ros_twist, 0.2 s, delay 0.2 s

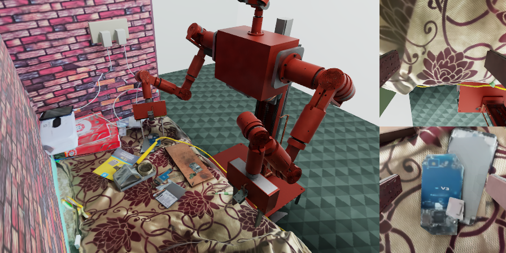R 406 -226 49, 13 40 -91, 95 -31 0, 94. L 392 411 121, -1 2 -100, -1 -100 -2, 94. Camera 819 717 793, -46 -68 -56, -83 56 0

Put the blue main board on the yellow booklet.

right_twist: {linear: {x: 0.001, y: 0.004, z: -0.067}, angular: {x: 0.00, y: 0.00, z: 0.00}}
right_gripper: {position: 0.094}
left_twist: {linear: {x: 0.000, y: 0.000, z: 0.000}, angular: {x: 0.00, y: 0.00, z: 0.00}}
left_gripper: {position: 0.094}
